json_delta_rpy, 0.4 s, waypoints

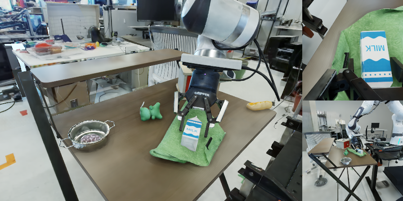R 503 104 28, -34 55 -76, 86 52 0, 60. Camera 280 442 312, 68 -57 -46, -62 -78 5

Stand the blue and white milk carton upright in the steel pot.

{"arm": {"position": {"x": 1.6, "y": 0.5, "z": 1.1}, "rotation": {"roll": 0.1, "pitch": 0.0, "yaw": 0.0}}}
